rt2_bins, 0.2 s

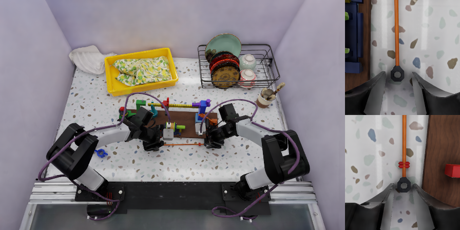R 218 -158 18, -1 64 -77, 100 2 0, 28. L 214 69 18, 1 -63 -77, -100 -3 0, 42. Camera -159 8 966, 49 -1 -87, 0 -100 1

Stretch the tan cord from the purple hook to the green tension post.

0 128 128 128 128 128 128 169 127 127 129 125 130 127 130
